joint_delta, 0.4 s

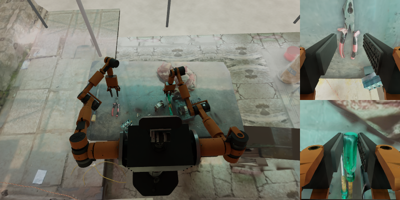R joints 153 -101 -101 -42 5 105 8, 556 -132 24, 0 0 -100, 13 -99 0, 21. L joints -147 -80 143 -57 -58 111 -37, 520 327 105, -35 1 -94, 0 -100 -1, 39. Camera -156 39 1322, 46 0 -89, -3 -100 -1

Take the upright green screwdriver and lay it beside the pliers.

R517499505463501553502479 L502501500500500500502501
